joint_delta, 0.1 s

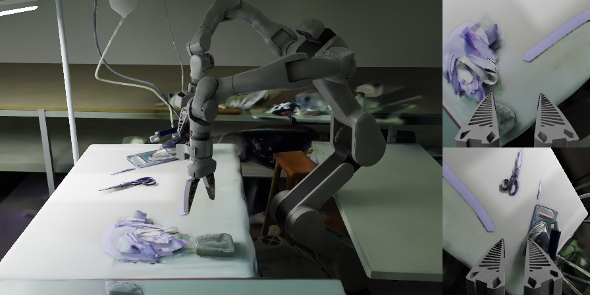R joints 91 -42 -155 -117 141 -48 -35, 441 -299 165, 17 -19 -97, 45 -86 24, 59. L joints -51 41 115 -85 -57 64 -41, 555 238 97, 3 -3 -100, -85 -53 -1, 119. Camera 991 1617 826, -33 -88 -34, -94 35 0

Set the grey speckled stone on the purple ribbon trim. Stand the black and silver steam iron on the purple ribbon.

R501506503533567487435501 L521563462494442537573501
